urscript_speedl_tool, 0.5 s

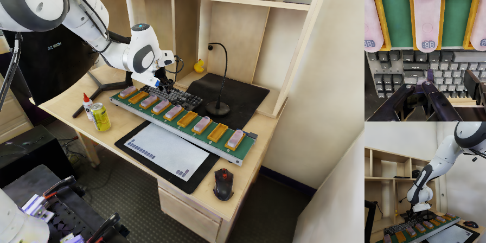R -91 529 879, 18 94 28, -80 -3 60, 46. Camera 632, -1 64 77, 100 1 0

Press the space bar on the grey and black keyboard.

speedl(in_tool([-0.016, 0.105, 0.046, 0.01, -0.14, 0.01]), a=5)
rq_move(123)
